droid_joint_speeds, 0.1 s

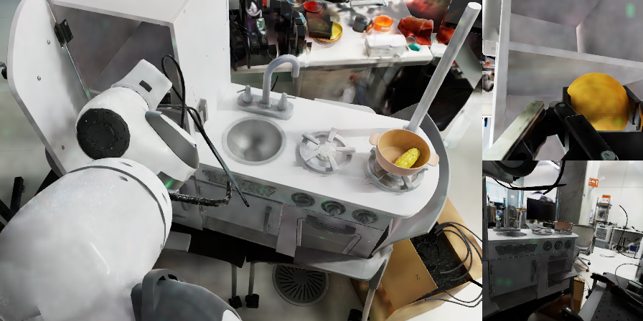R joints 51 31 -40 -110 -22 189 43, 768 234 472, 82 8 -57, -9 100 2, 53. Camera 156 39 1047, 60 -1 -80, -2 -100 0

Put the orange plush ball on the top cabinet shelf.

[-0.34, 0.31, 0.30, 0.53, 0.04, -0.14, -0.06, 0.85]
